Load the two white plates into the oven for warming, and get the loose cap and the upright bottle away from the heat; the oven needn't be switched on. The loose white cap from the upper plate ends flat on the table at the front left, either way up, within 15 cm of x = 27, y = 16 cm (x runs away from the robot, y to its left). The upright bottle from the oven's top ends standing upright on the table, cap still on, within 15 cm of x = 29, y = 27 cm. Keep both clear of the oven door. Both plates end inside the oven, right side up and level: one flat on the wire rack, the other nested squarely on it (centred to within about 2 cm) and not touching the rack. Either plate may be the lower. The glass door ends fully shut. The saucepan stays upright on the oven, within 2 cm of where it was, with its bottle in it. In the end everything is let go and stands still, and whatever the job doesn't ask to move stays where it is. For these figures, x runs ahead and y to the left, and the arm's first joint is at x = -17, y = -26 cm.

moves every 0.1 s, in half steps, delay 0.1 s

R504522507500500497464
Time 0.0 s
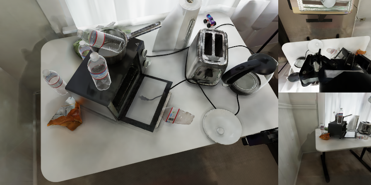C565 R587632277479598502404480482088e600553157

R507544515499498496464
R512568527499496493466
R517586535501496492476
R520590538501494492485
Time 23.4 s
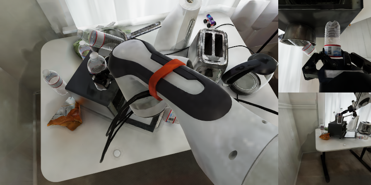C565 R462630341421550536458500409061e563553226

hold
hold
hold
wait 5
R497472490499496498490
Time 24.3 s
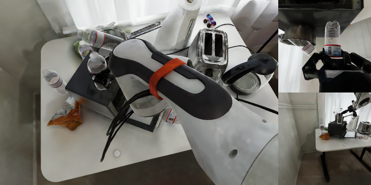C565 R462630341421550536459500409061e563553227

R493444482499494498490
R482442455498486501490
R473440428498480504490
R465440406497474505490
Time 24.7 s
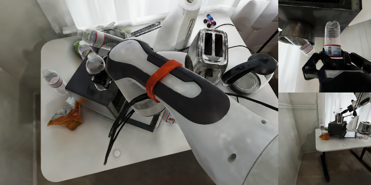C565 R460630339421552532464502407061e563553226

R474446414497480505490
R475452406497480505490
R477458399497478505490
R474460389498472504490
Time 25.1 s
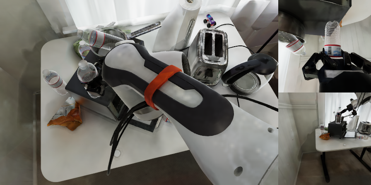C565 R455628329417552521476501403061e564551224

R481460406498476504490
R479460405500476503490
R478460400501474504490
R473462391501470504490
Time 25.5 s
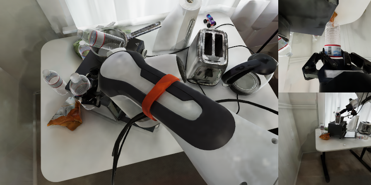C565 R450628318415552509489500401061e565550222

R481462406501476504490
R481468406501476504490
R479474405501476504490
R476480394500472503490
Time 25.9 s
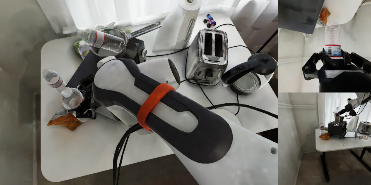C565 R445629306414552497503500400061e565550221

R483478412500478503490
R483492418500480503490
R484506422501482504490
R481520416501480504490
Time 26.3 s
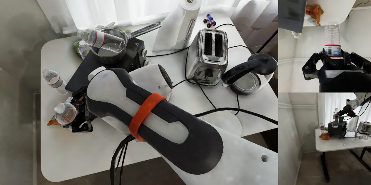C565 R442632294415552487515499401061e565550220

R483514433501484504490
R482524445498490504490
R484534456498492507490
R485546458498494507490
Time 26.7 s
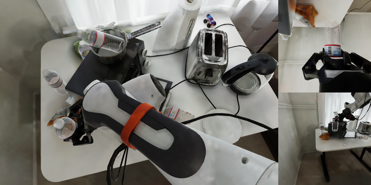C565 R440640286418553479524500403061e563551221

R486534465498496507490
R488538471498498507490
R488542476498500507490
R489550481500502506490
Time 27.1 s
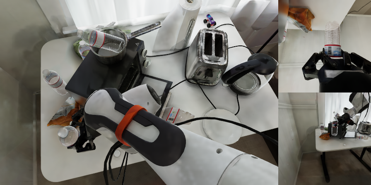C565 R439652282418552476528500404061e559553224

R491536484500504506490
R490542485501504504490
R490546488501504504490
R490552488501506504490
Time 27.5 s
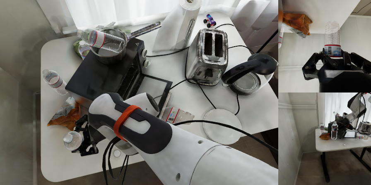C565 R439663279418551475529499404061e555557228

R489542491500506503490
R489536493501506502490
R489526496503506503490
R484514500503506503490
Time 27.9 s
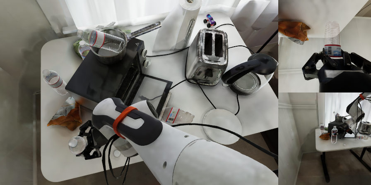C565 R439674277418551474530498404061e552561232

R484508503503506503490
R483502504503506503490
R483496504503506503490
R484486506503508503490
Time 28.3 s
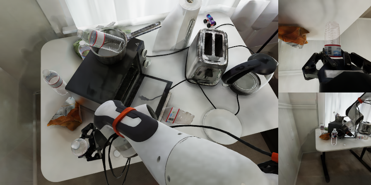C565 R439680276418551474530498405061e550563234

R484484506503508503490
R488490505501506502490
R488496505501506502490
R490502503
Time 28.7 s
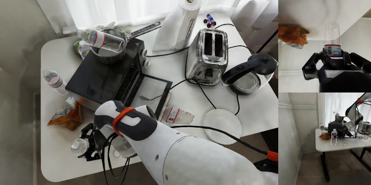C565 R439681277417550474529499404061e549564235

R490502503
R491502502
R494502502
R494502502
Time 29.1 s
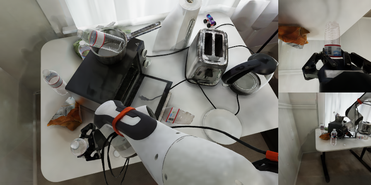C565 R438681277417550475529499404061e549564235

R494502502
R496502501
R496502501
hold
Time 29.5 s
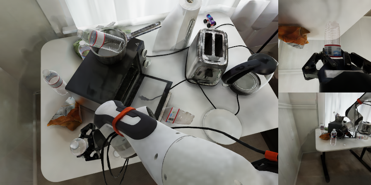C565 R438681277416549476527499404061e549564235

hold
hold
hold
hold
